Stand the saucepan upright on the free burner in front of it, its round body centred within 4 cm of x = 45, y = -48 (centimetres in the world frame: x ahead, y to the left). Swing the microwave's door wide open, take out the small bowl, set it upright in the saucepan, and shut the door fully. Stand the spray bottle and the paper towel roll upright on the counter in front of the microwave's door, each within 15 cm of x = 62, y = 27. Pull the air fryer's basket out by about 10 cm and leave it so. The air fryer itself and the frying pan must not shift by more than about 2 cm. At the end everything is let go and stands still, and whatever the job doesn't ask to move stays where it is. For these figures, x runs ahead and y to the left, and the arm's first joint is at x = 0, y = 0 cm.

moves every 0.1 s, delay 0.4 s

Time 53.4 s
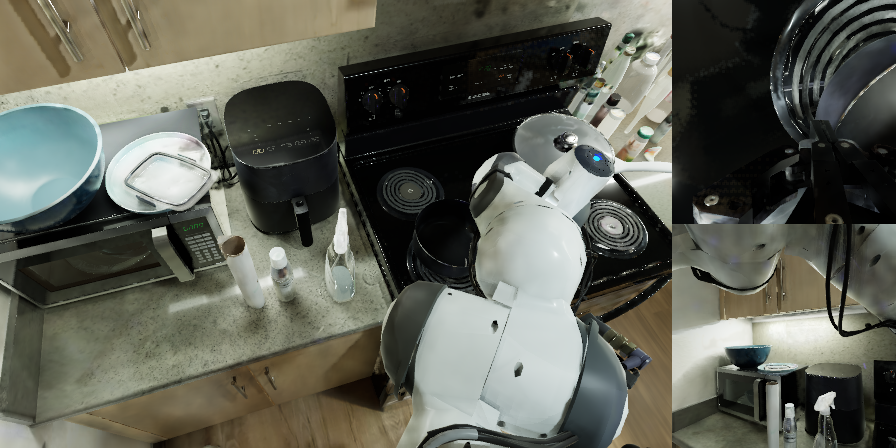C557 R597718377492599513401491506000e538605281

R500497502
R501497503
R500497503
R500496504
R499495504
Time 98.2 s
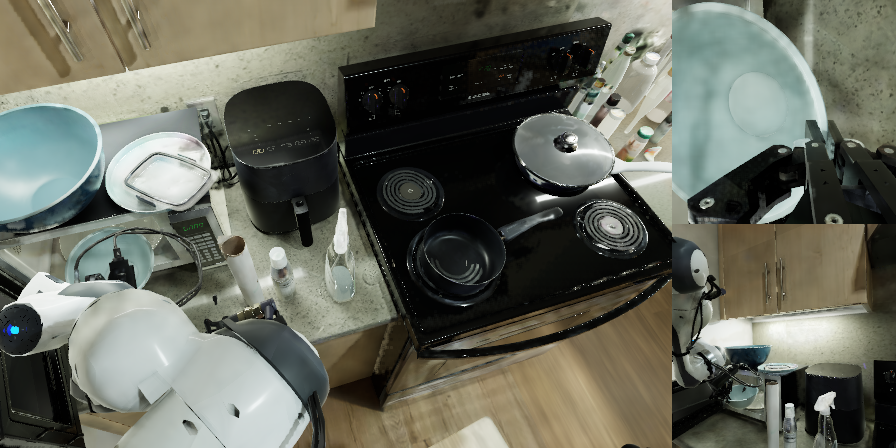C557 R380717341485587547522549416007e475600264

R522469470492504497493
R527453472490505497493
R524458482493504497493
R520469490497503498493
R515485494
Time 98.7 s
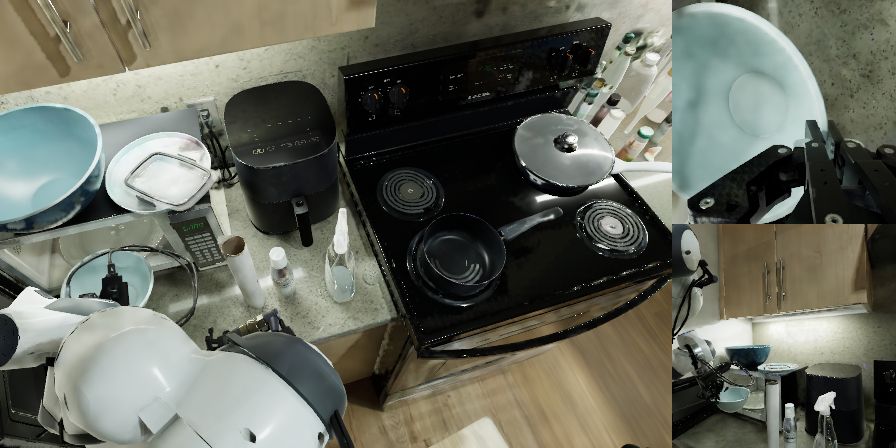C557 R383713327489592538521539411007e480594258

R511498496
R508502499
R507501501
R505498501
R502497501
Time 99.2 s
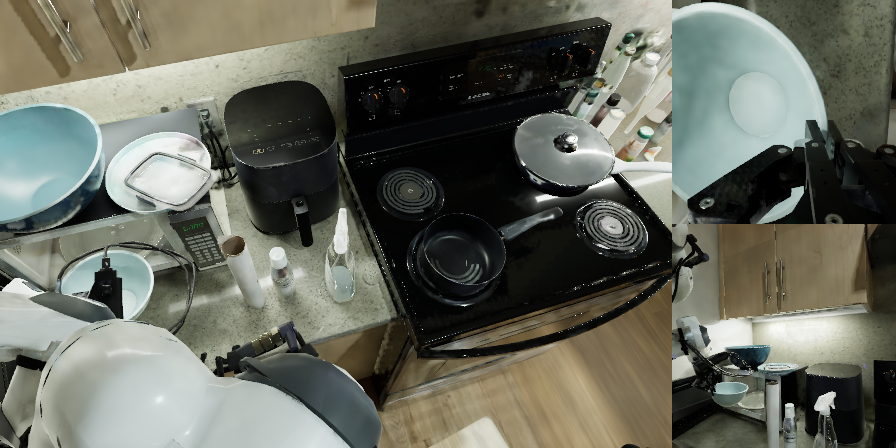C557 R388701320492595531519532407007e486587251

R501497500
R500497499
R501498499
hold
hold
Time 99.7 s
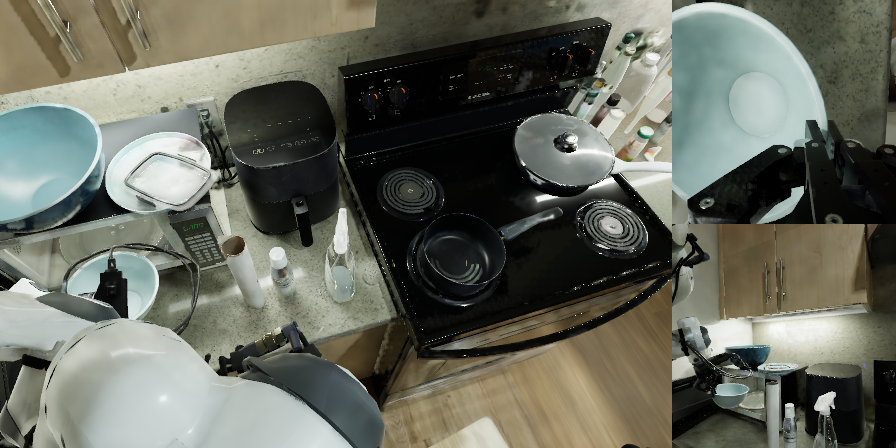C557 R390702320493595530518531407007e487587251

hold
hold
hold
R510485503500503498493
R520470505500506497493
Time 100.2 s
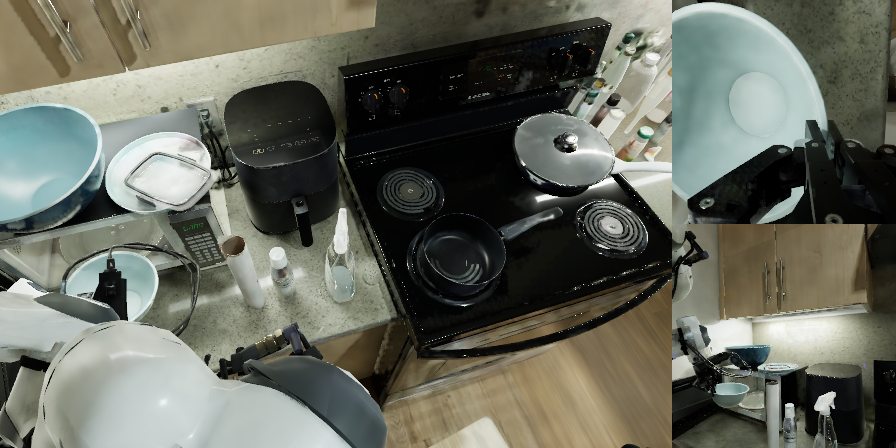C557 R390702320493595530518531407007e488586250

R531451507501509496493
R537437509502511495493
R541431509502512495493
R543430508502512494493
R546434510501512495493
R548439512501512495493
R547452514501511496493
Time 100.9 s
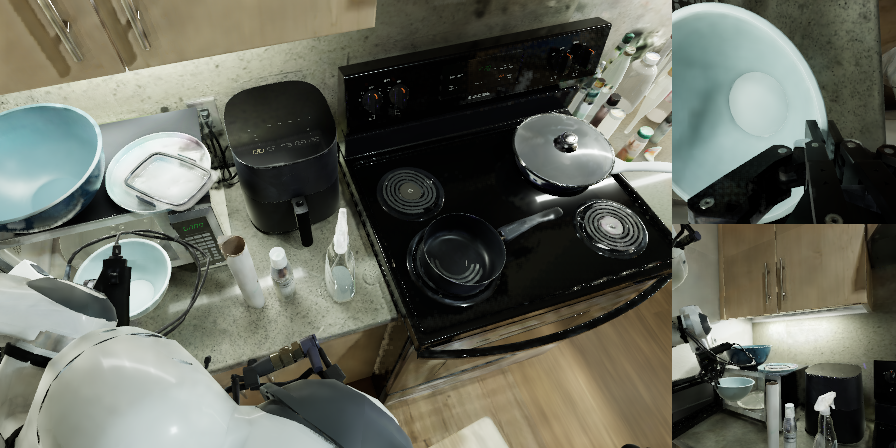C557 R400689322501595531509530405007e492582244

R544463514501509497493
R541471514500508498493
R529482511500506499493
R531487511500505500493
R535490511500505500493
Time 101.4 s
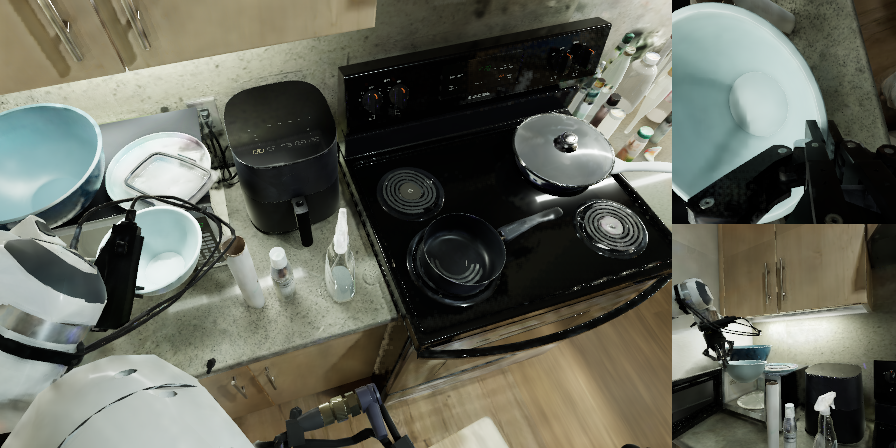C557 R418666325513594531496532405007e501577233

R542490512500506500493
R534491510500505500493
R536493510500505500493
R538495509501504500493
R543497511501505500493
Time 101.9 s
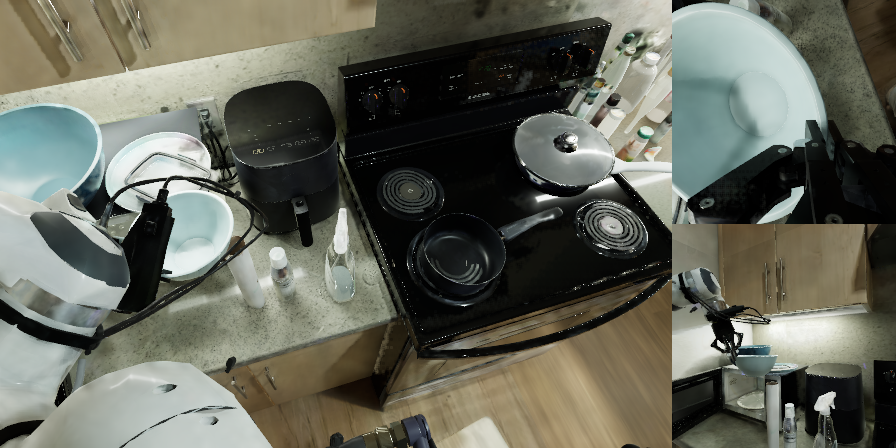C557 R432659329518594530487532406007e505576228

R535498509501504500493
R536498510501504501493
R537499511501504501493
R542499513501504501493
R534499512501503501493
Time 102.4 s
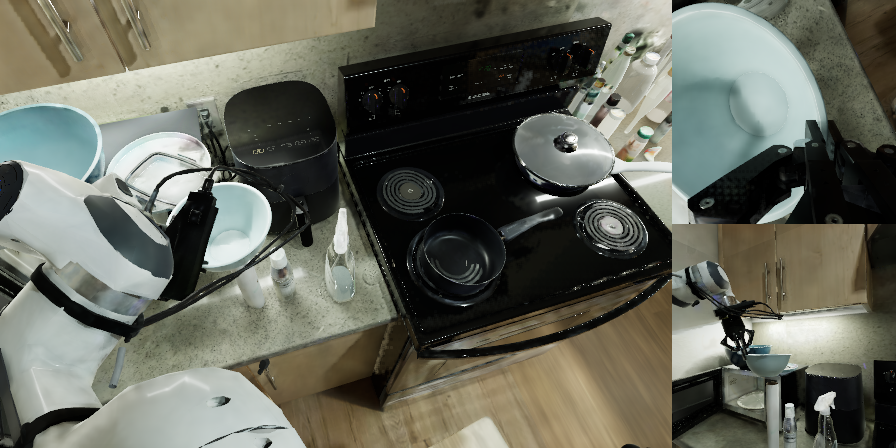C557 R447658332521594528480532407007e509576224

R534499513501503502493
R536499514502503502493
R540499516502504502493
R532499515503503502493
R533499515503503502493
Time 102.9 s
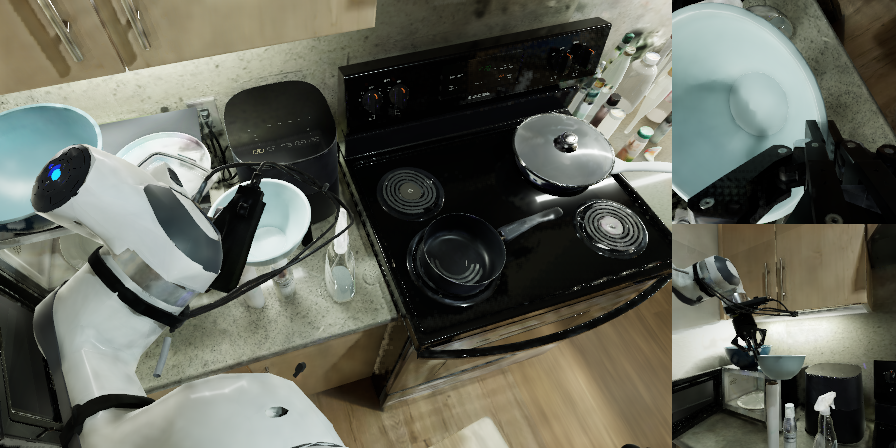C557 R460657335524594526474532409007e512575221

R535499516503503501493
R541499517503503501493
R534498517503502501493
R536498517503502500493
R538498518503503500493
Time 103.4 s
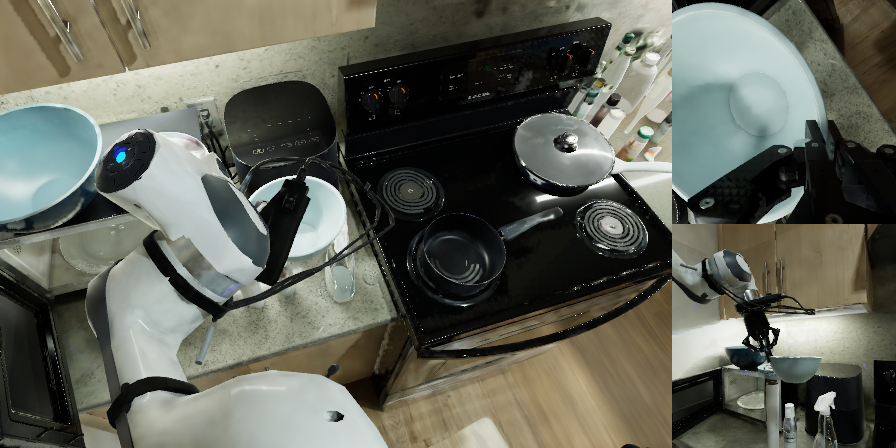C557 R476657338525594523467531411007e514575218

R543498519503504500493
R535498518504502499493
R537498519504502499493
R540499519504503498493
R546498520504503498493
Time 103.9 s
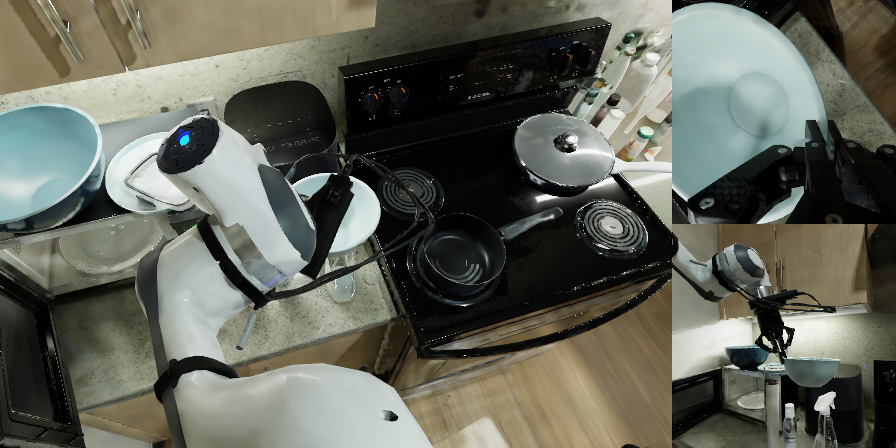C557 R490658341525595521461529413007e516575217

R538498519504502498493
R539501520503502498493
R540503520503502498493
R545505522503503498493
R538505521503502498493
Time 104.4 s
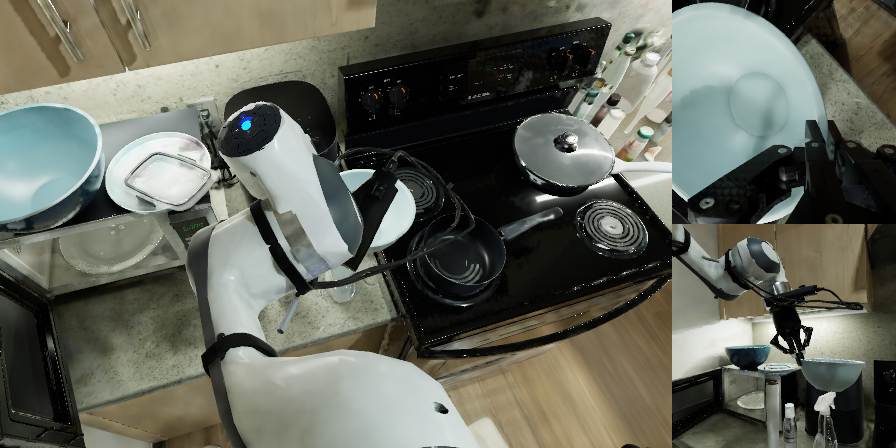C557 R504658344526595519455529416007e517575217

R539509523503502498493
R540513524503502497493
R545516525503503497493
R537514523502502497493
R538518522502501497493
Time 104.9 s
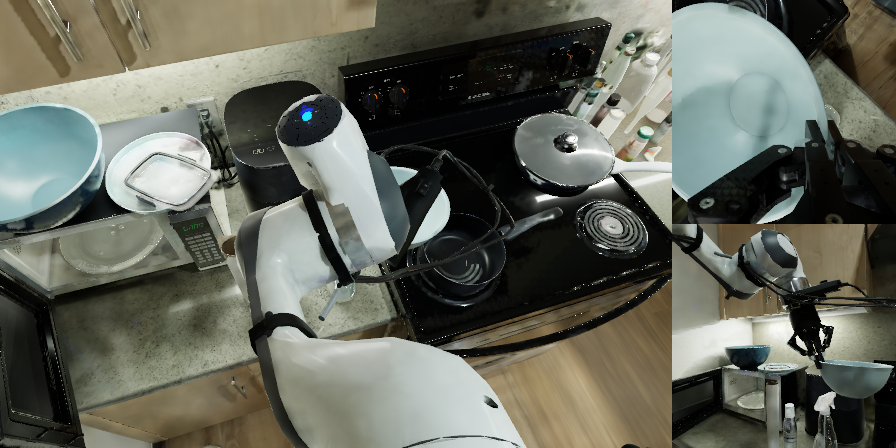C557 R518658346526595518450529419007e518575218

R539520523502501497493
R543523524502501497493
R536520522502501497493
R536523522502501497493
R536526522502501496493
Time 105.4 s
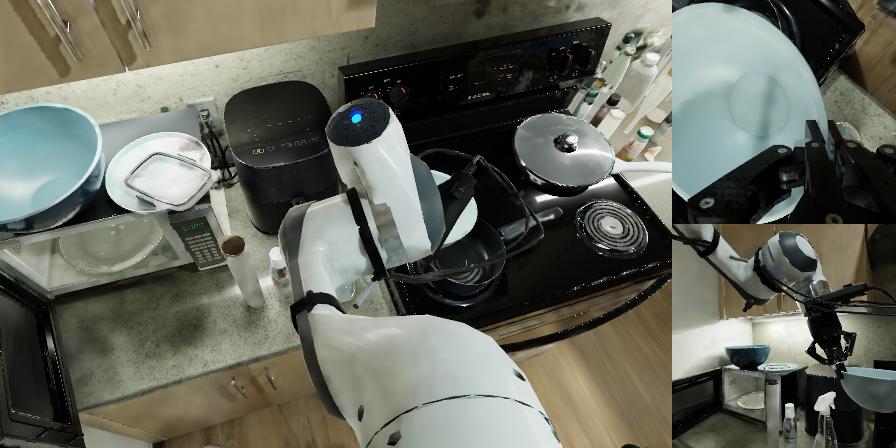C557 R531663350527595517445530422007e519575222

R540530522502500496493
R534525520502500496493
R534528520502500497493
R534530520502500497493
R537533521502500497493
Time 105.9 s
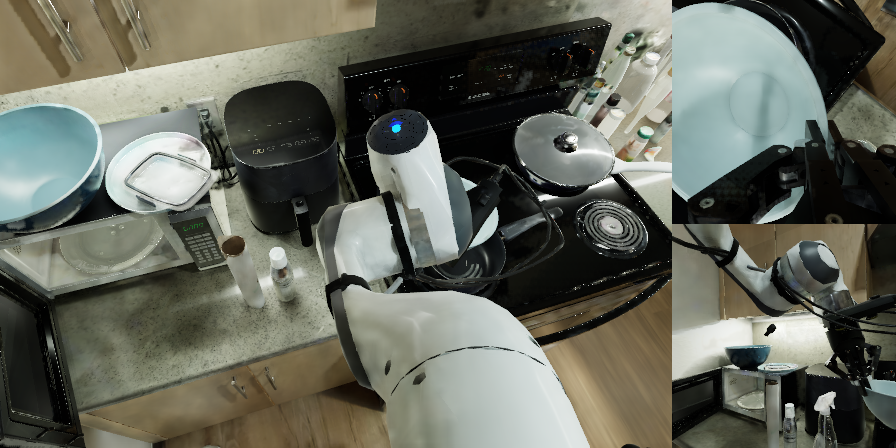C557 R543671353528595516442530424007e519575228

R530526519501499497493
R526531518501499497493
R522536518501499497493
R520535518502499497493
R518542516502498497493
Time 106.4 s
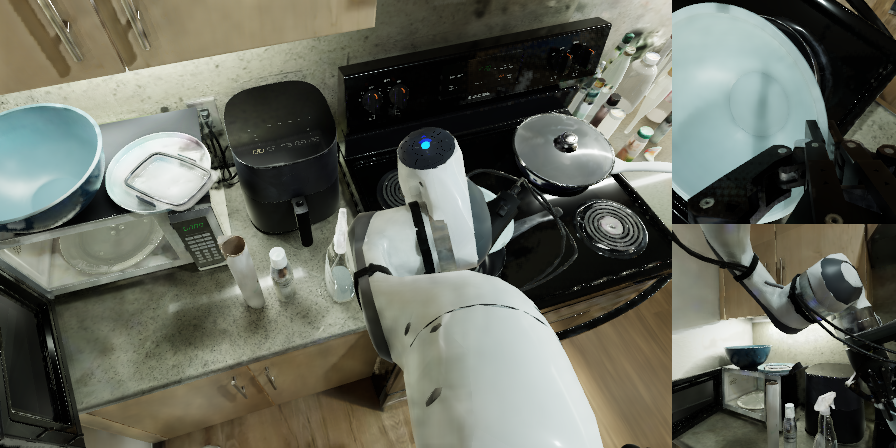C557 R554682355528595515439530426007e520577236

R514546515502498497493
R511538513502498497493
R509536512502499497493
R508532512502499497493
R507530512502499497493
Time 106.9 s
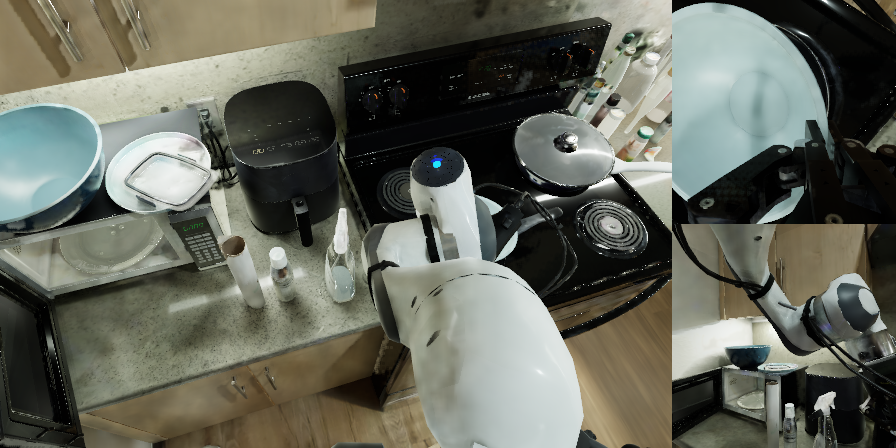C557 R559694357528595514439530427007e520579245

R507526511502499497493
R507523511503499497493
R507519511503499497493
R507516510503499497493
R506515510502500497493
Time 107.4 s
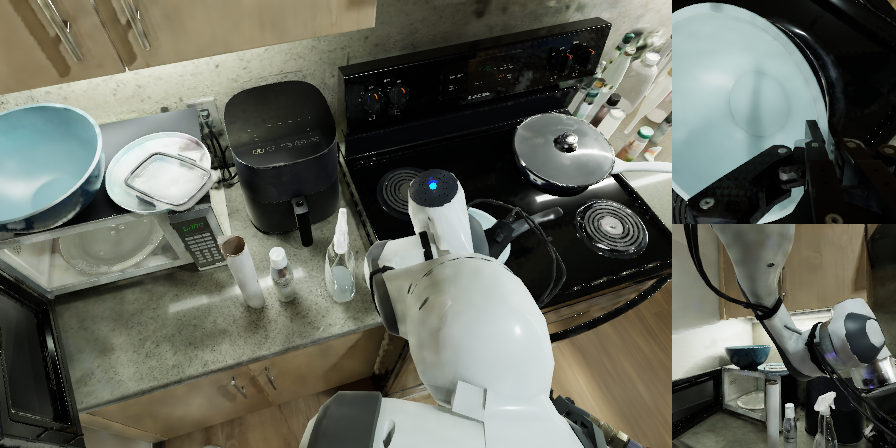C557 R560706358528595514439529426007e520581252

R506514510502500497493
R506514510502499497493
R506514510503499497493
R505512510502499497493
R505510509502499497493
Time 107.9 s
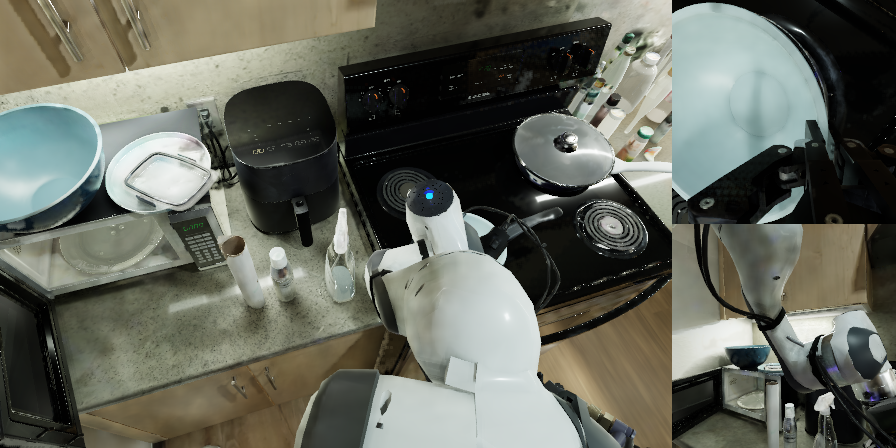C557 R560712358529595514439529426007e520583256

R504507509502499497493
R504506510502499498493
R504505510502499498493
R504505510502499498493
R504505509502499498493
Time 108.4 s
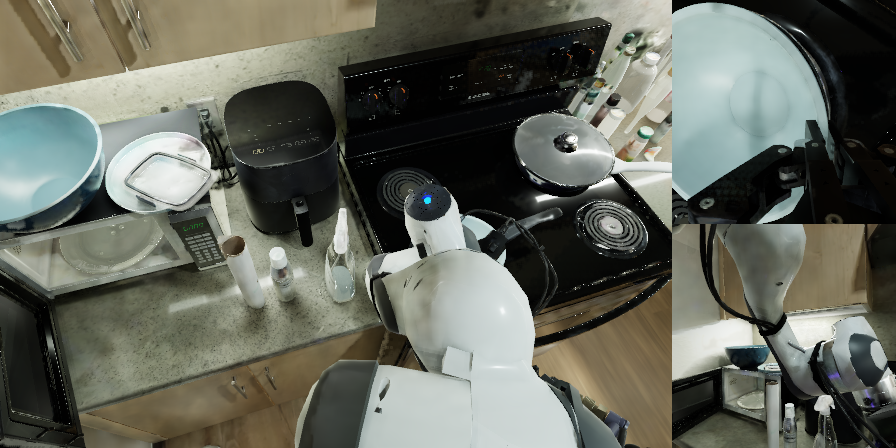C557 R561714358529595514439530426007e520584258

R504503508
R502501506
R501502504
R500502503
R500502501
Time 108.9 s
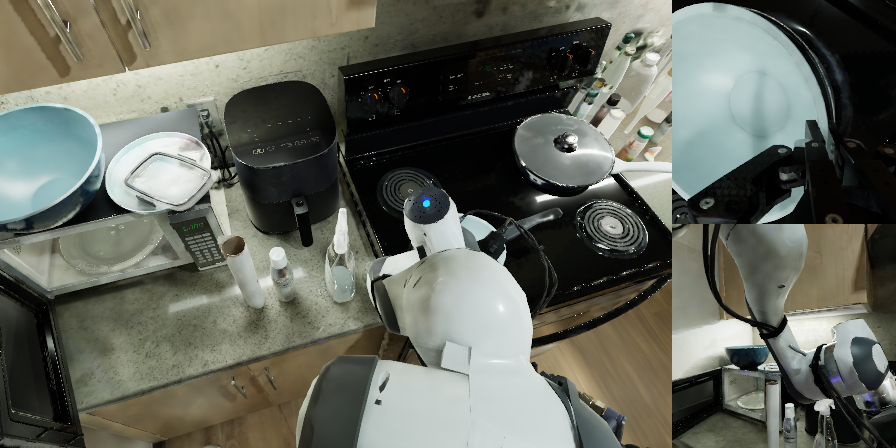C557 R561715359530594516440532427007e520584259

hold
R499502499
R499502499
R499502499
R499502499
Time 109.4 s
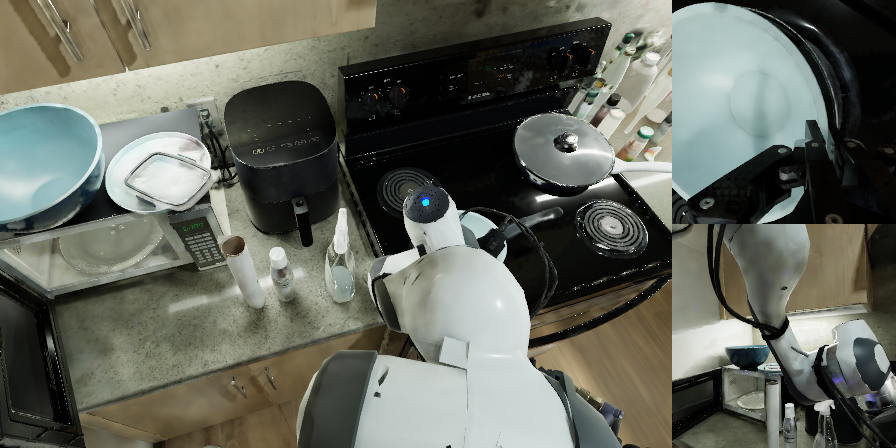C557 R562715361531594517440533427007e520585260

R499502499
R499502499
R499502499500500500521
R499502499500500500521
R499502499500500500520
R498503496499500500510
R498503496
R499503495
R499503495
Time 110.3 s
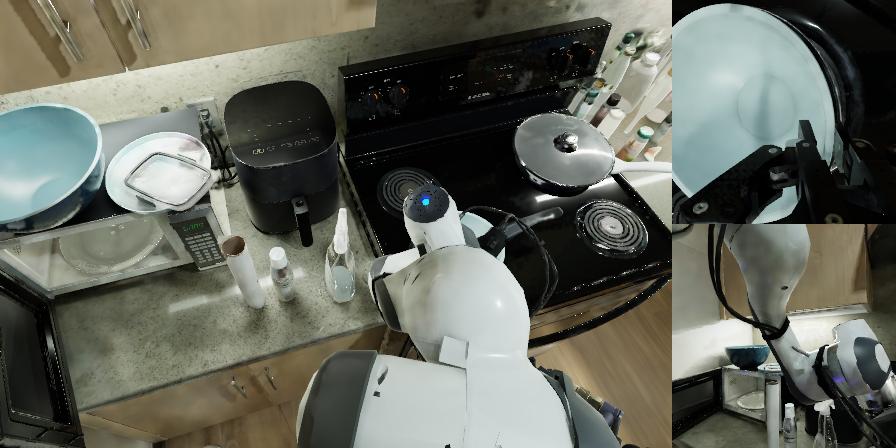C557 R562715361531593517441533427022e520585260

R499503495
R499503495
R499503495
R499503495
R494486493
R489469492
R477450495498500504540
R467432498497499507540
R455423505496497511540
R464439502496497510540
R460444505496495512537
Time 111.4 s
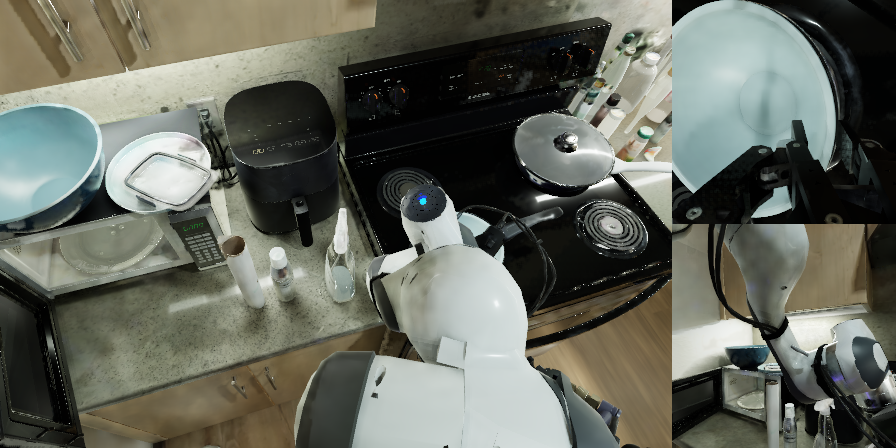C557 R561714362531593517441533426028e520585260

R456448507495495514527
R449445512494494516518
R447448512494494515508
R448453509495495513500
R451459506496496511500
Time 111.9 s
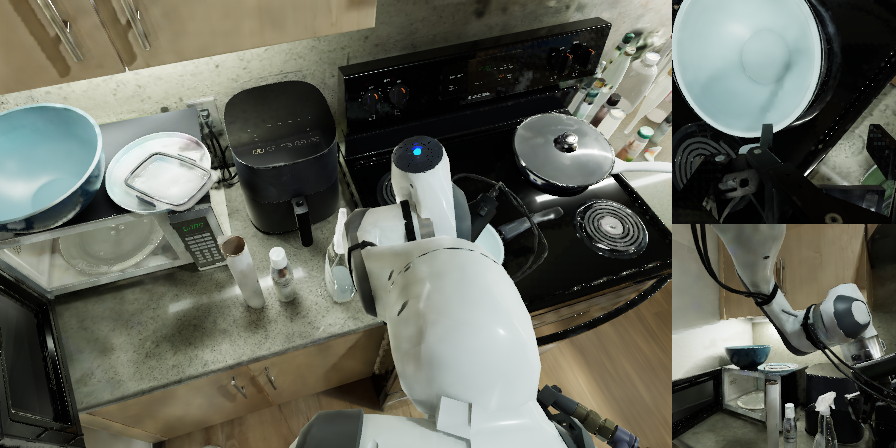C557 R548694365522596515439525425075e518580250

R464470502497497509500
R462475499497498508500
R459479497497500507500
R452479496497501507500
R459481496497501506500
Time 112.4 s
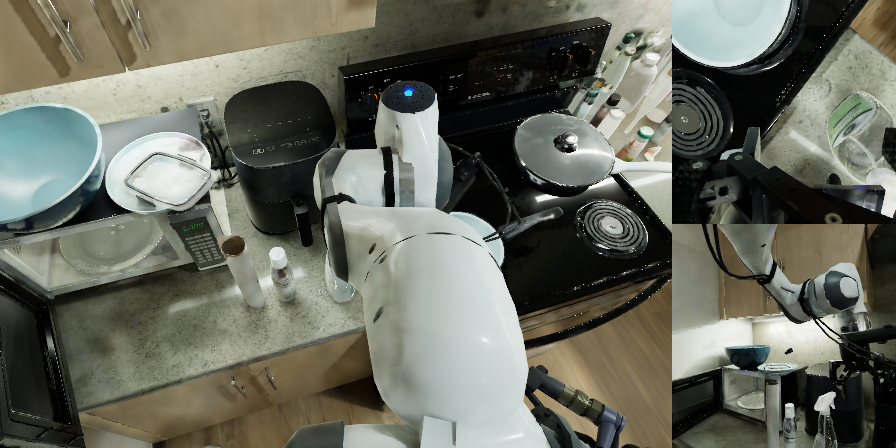C557 R530680370508599510439513422087e516580250

R457484494497503505500
R456486492498504504500
R451488491498506504500
R460488491498504504500
R459488490497504504500
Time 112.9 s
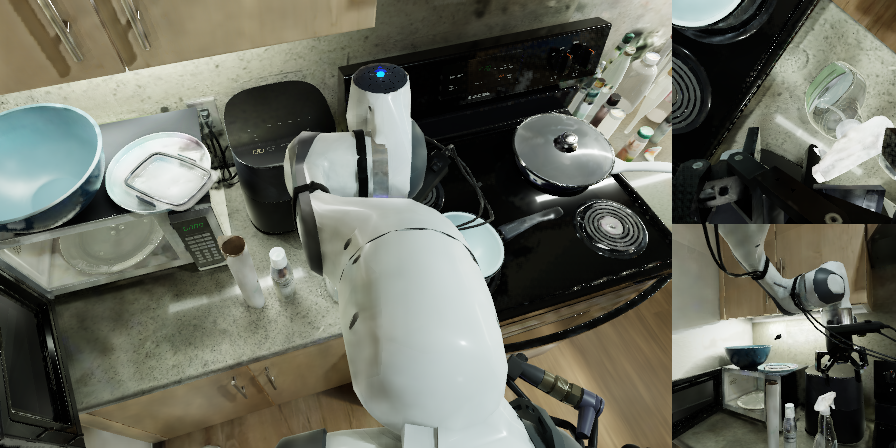C557 R516676371504600508438509422087e514580250

R458488490497505503500
R453488490497506503500
R460488491498504503500
R460489491498504503500
R459489491497505503500
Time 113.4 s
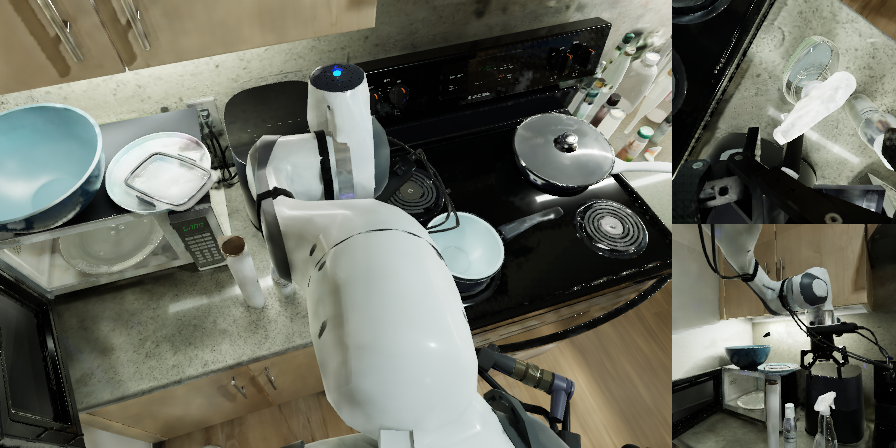C557 R502676369503600507433507426087e512580249

R454489490497506503500
R462488492497505502500
R460488491497504502500
R459488490497505502500
R455489489497505502500
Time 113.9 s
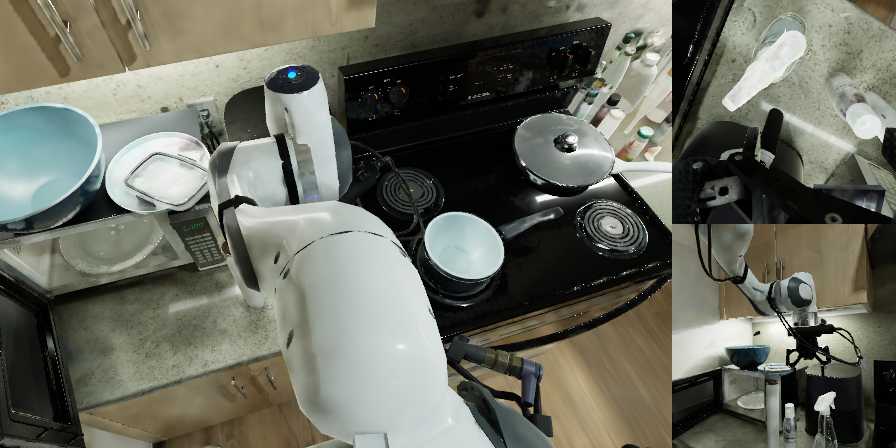C557 R487676367502600506428506431087e509580250

R463489490498504502500
R462489489498504502500
R461488488498505502500
R456488486497505502500
R465488487497504502500
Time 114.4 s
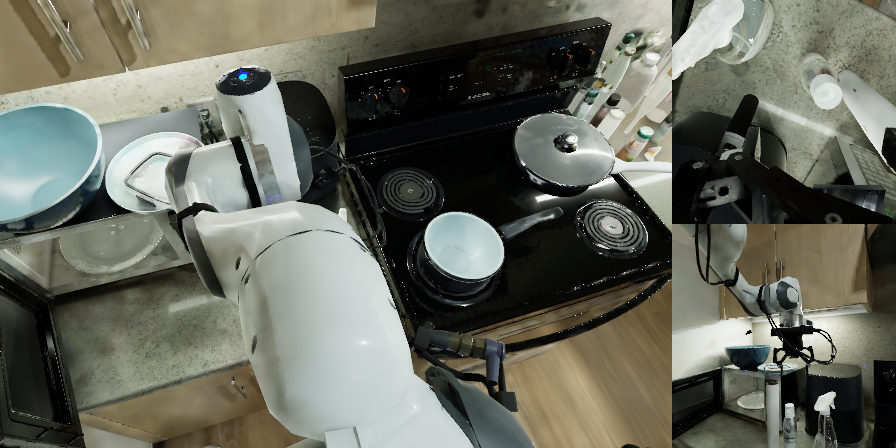C557 R473676365502600505424505435087e507581251

R463488486497504502500
R462488484498504502500
R457488482498504502500
R465488484498503501500
R464488483498503501500
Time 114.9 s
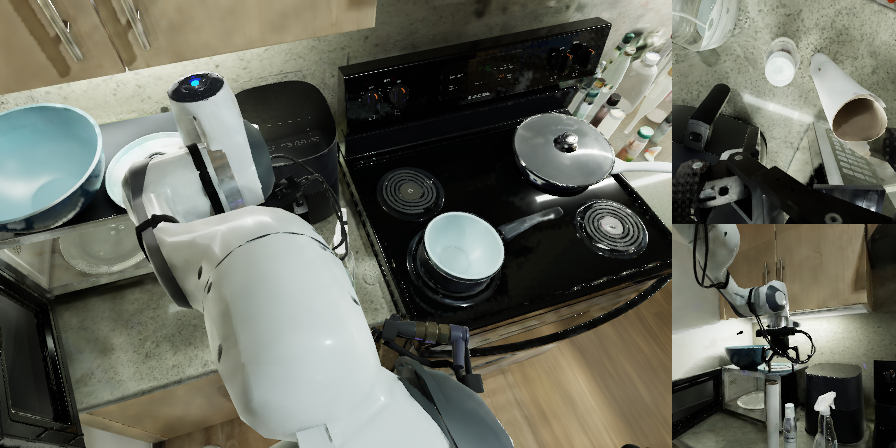C557 R458676362501600505420504440087e503582252

R464488482498504501500
R460488479498504501500
R468488482498503501500
R467487480499503500500
R467487479499503500500
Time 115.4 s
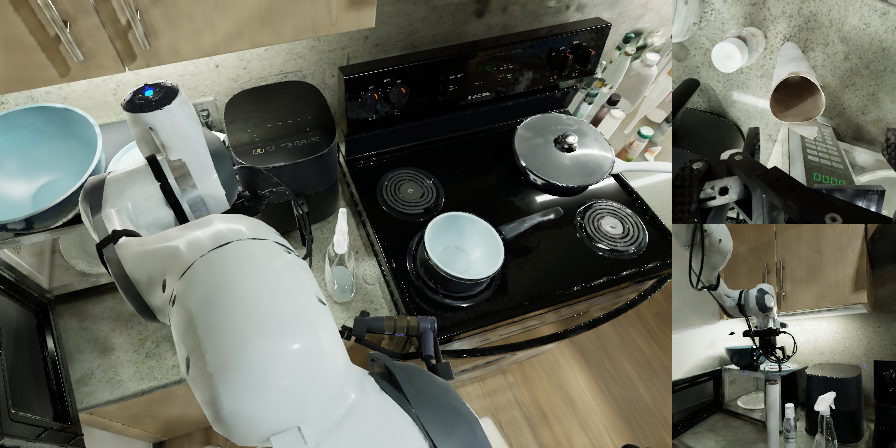C557 R443676357500600505417502445087e500583252

R462487477499504500500
R471488481
R470488480500502500500
R470488478500503500500
R465488476500503500500
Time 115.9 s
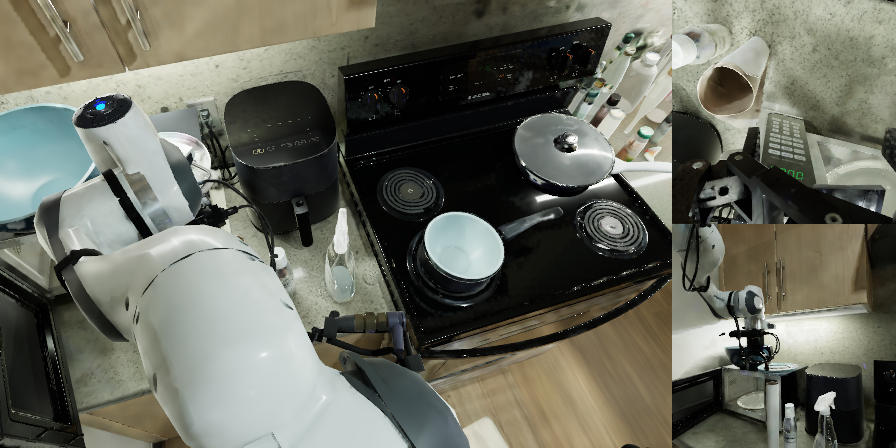C557 R429676351498600505414501449087e497583252

R472488480
R470488479501502500500
R469488478501502500500
R465488475501503500500
R472488480
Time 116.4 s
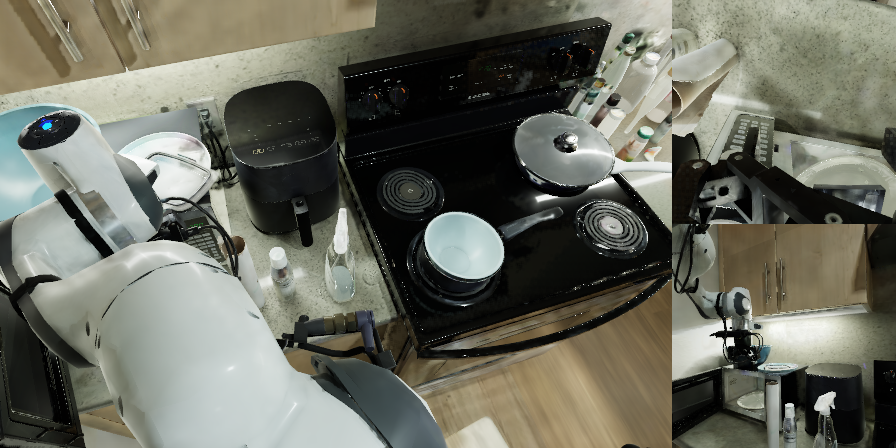C557 R416676343498600505412500453087e494584251

R470488480502502500500
R469489479502502500500
R464489476502503500500
R471489481
R470489479502502501500
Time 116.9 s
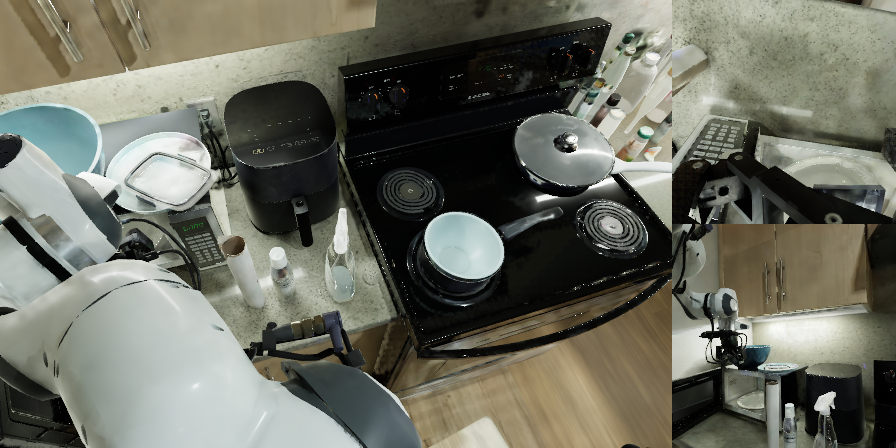C557 R404675334498600506410501457087e491585250

R470490478502502502500
R466490475503503502500
R473490479503502502500
R472491477503502503500
R472492475504503504500
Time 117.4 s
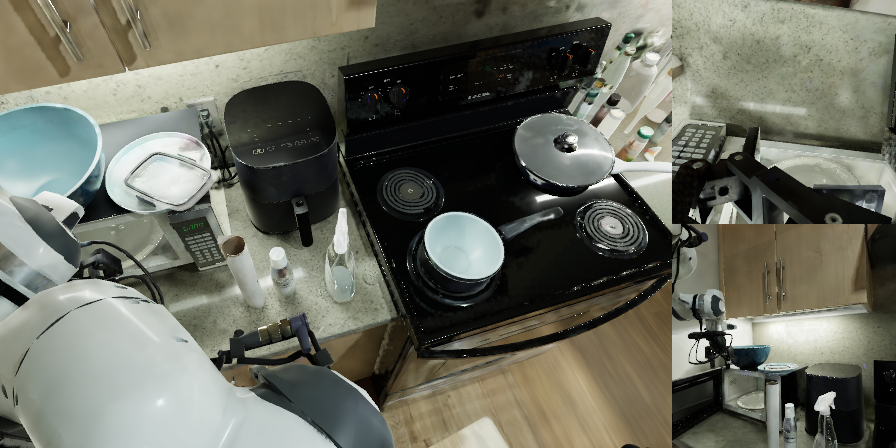C557 R392675326498600508408501460087e487586249

R469493471505503505500
R477493475504502503500
R479496471504502504500
R480497469505503505500
R478498465506504507500
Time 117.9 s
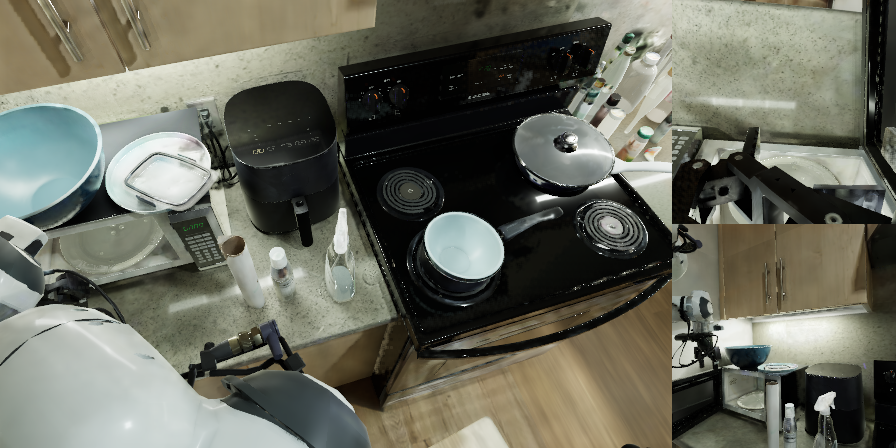C557 R380676317494599512406499465087e484586247

R485497470505502505500
R488497467506502506500
R491495469506503506500
R493495469506503506500
R496493471506503506500
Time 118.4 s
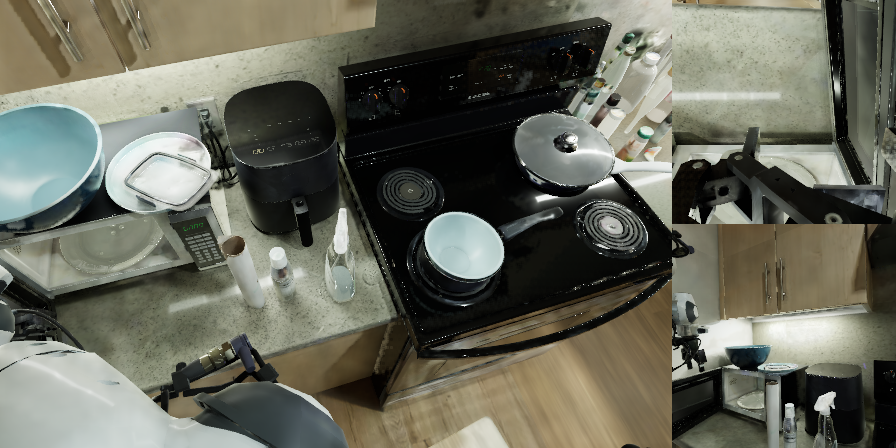C557 R369678306489598518405495469087e482587245

R500491476505502505500
R504490481505501504500
R506489484504501503500
R506488487504501502500
R506488488503501502500
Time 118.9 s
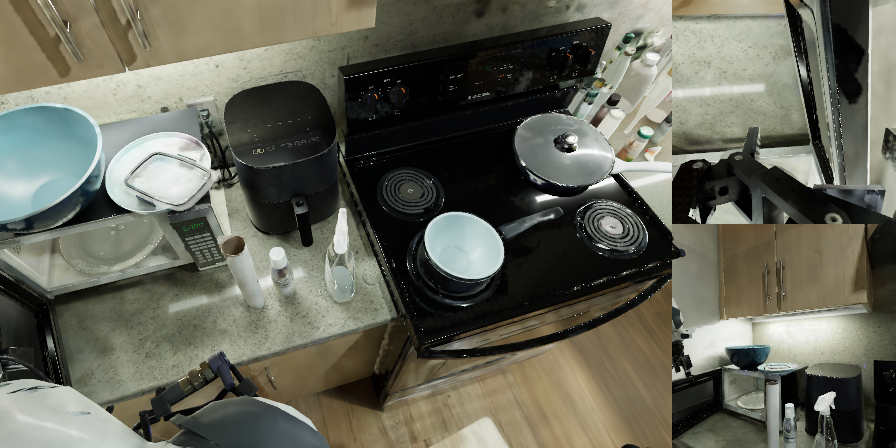C557 R361682296482595524405489472087e481586242

R506488488503501502500
R506489489503501502500
R506489489503501502500
R508488491503500501500
R509487493
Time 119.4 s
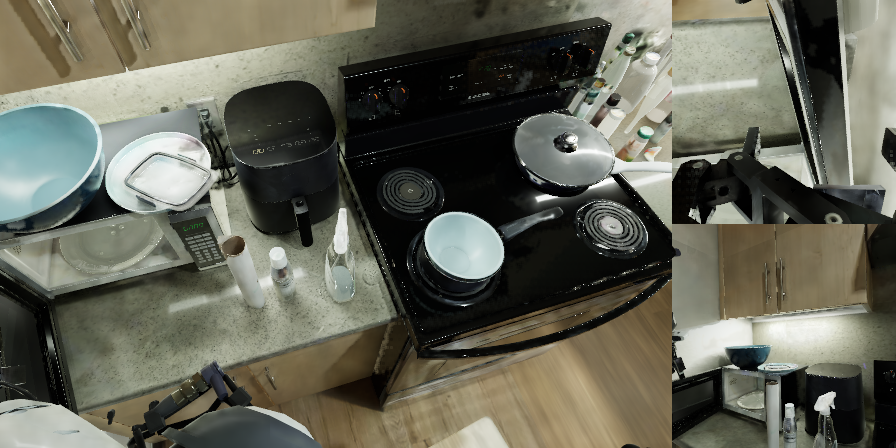C557 R358683291479594527405486473087e481586240

R510486496
R511486497
R511486498
R511486498
R510487498
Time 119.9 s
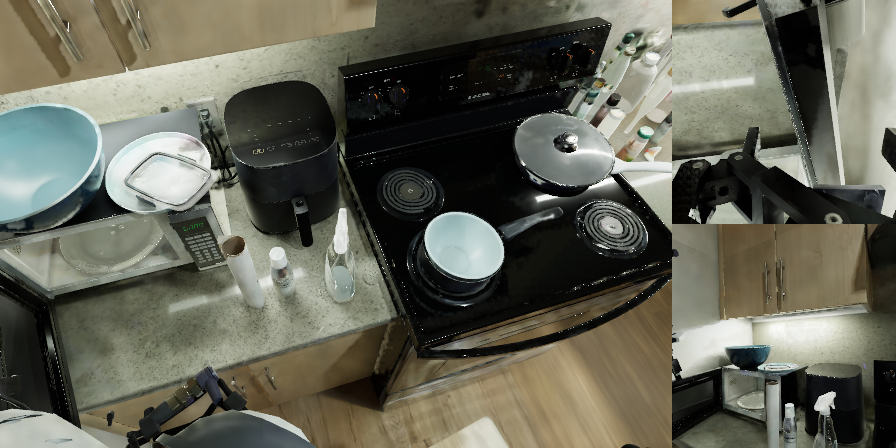C557 R357683288477593528405485474087e481586239

R508491498
R506496499
R503500500
R501502501
R499503502
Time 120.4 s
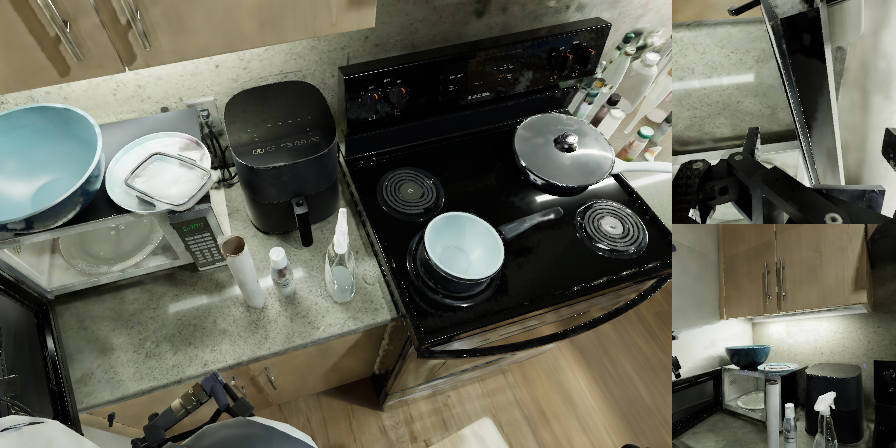C557 R359680288477593530405485474087e483584238

R498502501
R497501501
R497501500
R497501500
R497501501
